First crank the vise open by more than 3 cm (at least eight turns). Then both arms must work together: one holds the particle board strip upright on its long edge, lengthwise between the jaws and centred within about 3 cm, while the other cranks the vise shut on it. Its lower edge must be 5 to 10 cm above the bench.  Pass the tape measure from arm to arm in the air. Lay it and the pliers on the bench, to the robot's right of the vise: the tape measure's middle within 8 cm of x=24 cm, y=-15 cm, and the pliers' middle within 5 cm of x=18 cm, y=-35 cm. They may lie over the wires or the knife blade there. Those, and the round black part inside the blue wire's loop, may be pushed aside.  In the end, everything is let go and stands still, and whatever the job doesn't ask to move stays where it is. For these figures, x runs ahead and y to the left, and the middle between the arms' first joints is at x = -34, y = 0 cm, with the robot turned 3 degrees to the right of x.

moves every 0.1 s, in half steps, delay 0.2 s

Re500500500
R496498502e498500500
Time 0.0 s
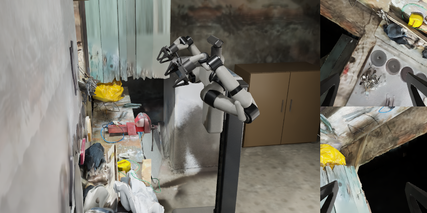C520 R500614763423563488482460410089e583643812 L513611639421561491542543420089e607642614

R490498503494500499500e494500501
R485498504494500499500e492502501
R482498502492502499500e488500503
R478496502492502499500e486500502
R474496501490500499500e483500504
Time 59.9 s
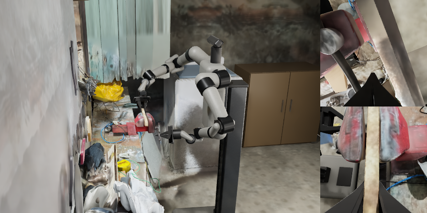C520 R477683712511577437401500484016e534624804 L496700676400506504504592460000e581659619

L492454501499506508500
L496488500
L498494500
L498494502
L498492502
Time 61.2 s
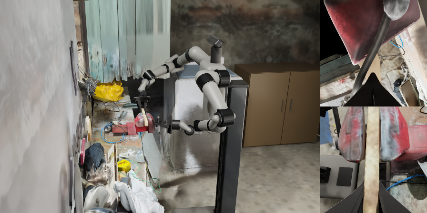C520 R477683712511577437401500484016e534624804 L494683678401503512498591459000e577649613

L479454614503514492500
L474478640501514488500e426552552
L477528638502508484500e427574574
L479566620500502482500
L489608579498494480500
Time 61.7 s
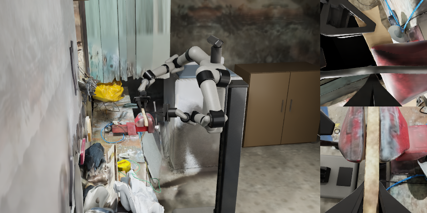C520 R477683712511577437401500484016e534624804 L489677705403512522501591459000e569655621

L499630546498490480500
L506632497498484482500
L514618467498480486500
L517590439496478496500
L518576426496476500500
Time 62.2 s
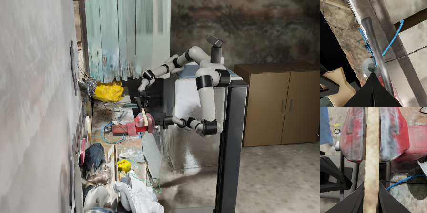C520 R477683712511577437401500484016e534624804 L487702713404523514515589457000e566670635

L521552406495478506500
L524538388497482510500
L526506378496488516500
L524480378498492518500
L519434398500498518500
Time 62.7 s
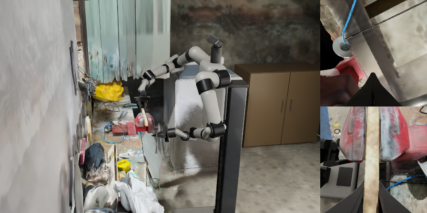C520 R477683712511577437401500484016e534624804 L490713694401515500514590458000e574671633

L514400413500504516500
L502372460502512516500
L494364495501518512500e496414443
L487378549500522504500
L483394579498520500500
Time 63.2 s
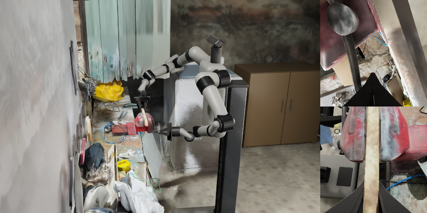C520 R477683712511577437401500484016e534624804 L494693676400502504500591459000e579657618

L477434616501516492500
L474460640503514488500
L476516640502510484500e430570571
L480564623500504480500e438574584
L490550571500502486500
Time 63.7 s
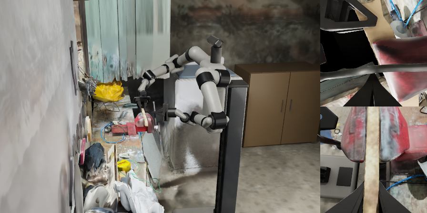C520 R477683712511577437401500484016e534624804 L488676703402509519500591459000e571655620

L501514528
L506506503
L506506503
L506504503
L504504502
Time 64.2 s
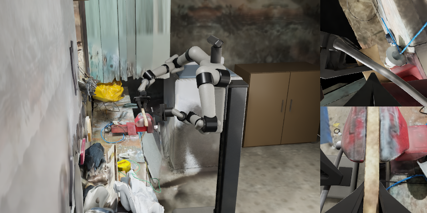C520 R477683712510577437401500484016e534624804 L486682712403514520505591458000e564663628

L502502500
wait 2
L499514508500498498500
L498530516500498496500
L496554520499496494500
L496570516497494490500
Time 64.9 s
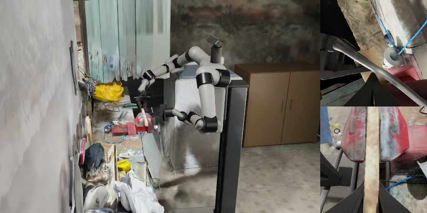C520 R477683712510577437401500484016e534624804 L487684713403516520507591459000e564664629

L497552510499496494500e487514525
L499552494499494494500e490508517
L498560486496492496500
L498568482497490494500
L502570466497486494500
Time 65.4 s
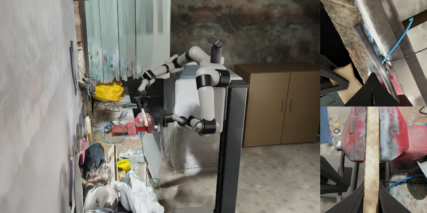C520 R477683711510577437401500484016e534624804 L487697715404522515513590458000e564669635

L503562454496482498500
L502542466496488500500
L505536456496488502500
L504534442497486506500
L504536444496488502500
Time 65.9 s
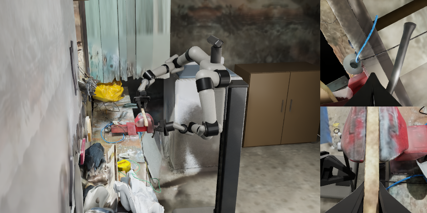C520 R476683711510577437401500484016e534624804 L488709709403523505519589459000e569673638

L505528434494488503500
L506518424495488508500
L506516426495490508500
L506502424497492510500
L507490420499492512500
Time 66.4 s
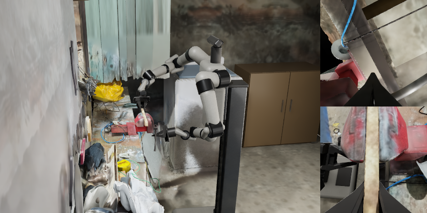C520 R476683711510577437401500484016e534624804 L490714697402518498517589458000e573674637

L504490428497494510500e533488471
L502468424497496512500e531474457
L505442418498500516500
L502408426498504520500
L496390443498508518500
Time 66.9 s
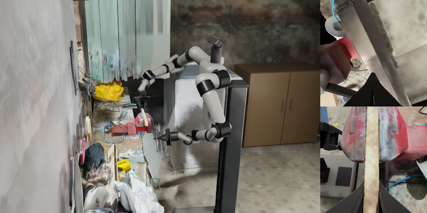C520 R476683711510577437401500484016e534624804 L494708682400508497509591460000e580668627

L486380478498512516500
L481378504498516514500
L478388538499518510500
L475392560497518508500
L474416572499514506500
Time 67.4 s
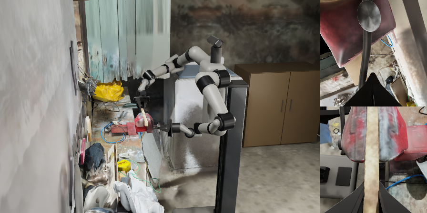C520 R476683711510577437401500484016e534624804 L494687678400505507501591459000e579654616

L474436576501512506500
L477452580502512502500
L484464553502508502500
L486486553500506500500e459512522
L487506565498506496500e452522533
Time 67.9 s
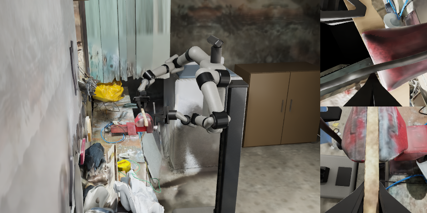C520 R476683711510577437401499484016e534624804 L489675694401506515499591459000e572654618

L483508581498508496500
L488502553500506498500
L491516547500504496500
L491540545499500492500
L491548547499500490500e471528543
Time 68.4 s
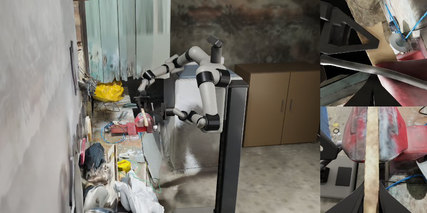C520 R476683711510577437401499484016e534624804 L487678705402511518503591459000e565659624

L496540538499502492500e472516531
L495532524499500494500
L496532516
L497532510498498496500
L499532506499498494500
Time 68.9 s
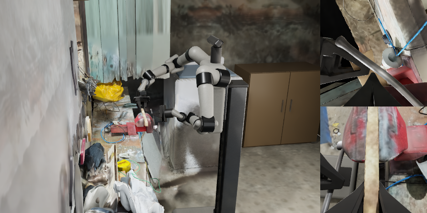C520 R476683711510577437401499484016e534624804 L486685713403515517507591459000e561664631

L500528504e487500511
L500528504e483498508
L498526504496500496500
L498522502
L498526502
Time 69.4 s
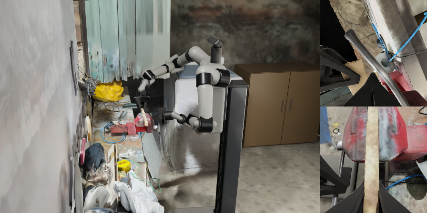C520 R476683711510577437401499484016e534624804 L486690715403518516510591460000e560666634

L498520500
L500514498
L500512498
L498510498
L498510498
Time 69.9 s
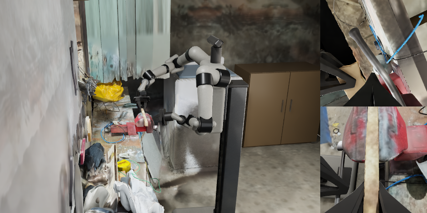C520 R476683711510577437401499484016e534624804 L486693716403519516511591459000e560666635

L500512498
L500510498
L500506500
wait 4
L504494500
L510486499
L519464492
L532446485
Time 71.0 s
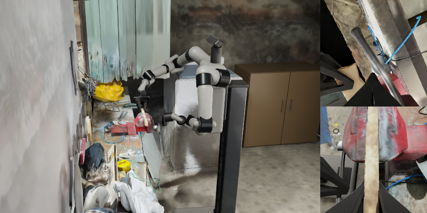C520 R476683711510577437401500484016e534624804 L486694716403520515512590458000e560665634

R500500498500500500522 L525418454
R500500500500500500522 L518406426e498414429
R500500500500498502518 L516416395494500499514e508374408
L515430383487504492507
R497492508 L511444368479508490507
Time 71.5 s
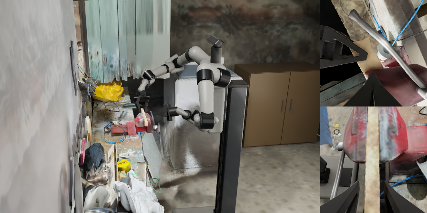C520 R476683711510577436401500484034e534624804 L494681706404523516514590458001e562653624

R496484514 L511458360475510485500
R493464531 L508466354474510483508
R489448545 L500464351474510483507
R472452569504518500500 L484466353472512485514
R462466584506534497500 L471470358470514485511
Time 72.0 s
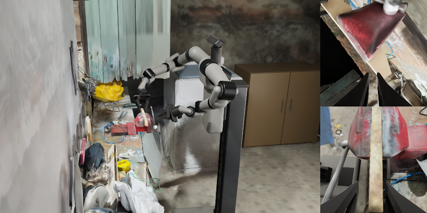C520 R477679715511576436401501483035e536621806 L499676675412544521524577441012e579610608

R449488601511552495500 L461490365468516480519
R440498610511564493500 L454506368466516476515
R439504614511568493500 L443512377467518474521
R437504616513566493500 L438518386467518474515
R439504612513566493500 L435522392469518474521
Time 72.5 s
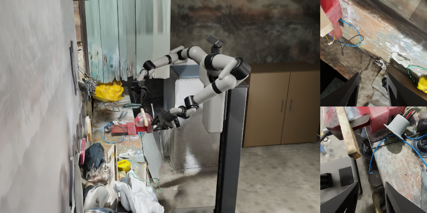C520 R465675739489580441404507528035e542610810 L490677636430570517528549418043e588590611

R440504610513566493500 L437524394469520474514
R445512613511564493507 L435526392467522474521
R445518613511564493507 L439532395467520472515
R450530609511564493515 L443530411472518477517e407554508
R454540610509562491512 L446526428476518479511e408550516
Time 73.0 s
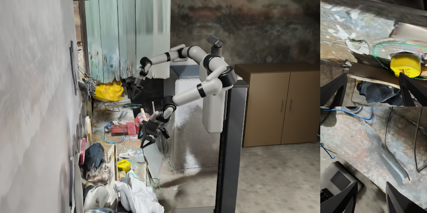C520 R450677769466587465438507578040e542610810 L476684604453588503523515404076e573599608

R460548610509562491518e468530480 L458512459483516486509
R460550608509562491513e463532474 L458496483492510497500
R464538591507554493515 L480498498496506500500
R468532571505544494509 L488494497
R475518546504530498507 L492490501
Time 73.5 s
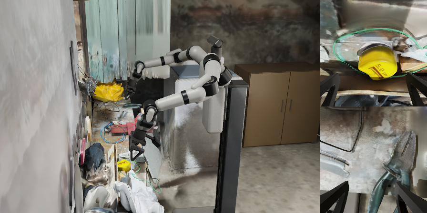C520 R441688796461592492485502599063e536616806 L469689592464593496516501401089e558608610

R487514529502520498500 L492490501
R491504509500508498500 L492490501
R495500506e493492493 L492492501
R496494502e498488498 L494494499
R496492502 L494494499
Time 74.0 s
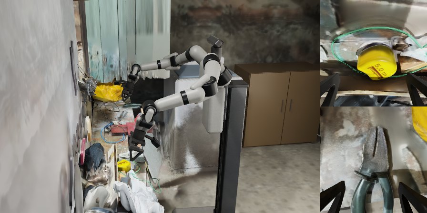C520 R437692805463593502505500600071e530621802 L469689592464593495516501401089e557609610

R498498502 L496496502
L496496502
hold
hold
hold
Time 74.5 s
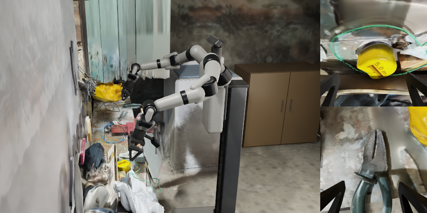C520 R436691805462593502505500600071e529620801 L468689592464593495515500401089e557609610

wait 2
R492508501 L490506497
R486518502 L483512492500502500500
R478536502 L463532488502506498500
R470550497500496502500 L454554483502506496500
R474548495 L466564498504502496500
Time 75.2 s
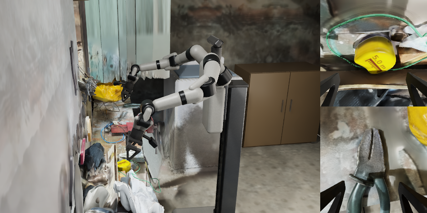C520 R436695807463593503505499600071e528621800 L464688589462592494513498401089e554610611

R481542492 L480560518506502497500
R489532495 L487544511
R496526496 L490534501
R498518496 L498528502
R502516498e493502491 L500524504
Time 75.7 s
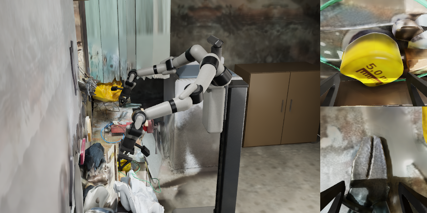C520 R430704806462592502503499600071e523626793 L456698587462593495511499401089e542620618

R504514498 L501516506e487502513
R504506500 L504512504e491498509
R504506498 L508510503
R504506498 L506506501
R504506498 L506506501
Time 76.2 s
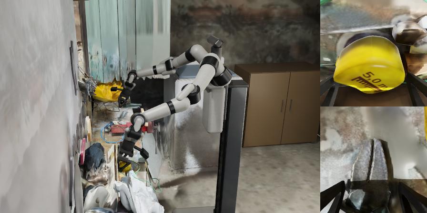C520 R430705807461592502504500600071e522626792 L455700587462593495511498401089e540621621

R504506498 L506508503
R504506498 L504506500
R502506498 L504504500
R502504498 L504504500
R502504498
R502504500
hold
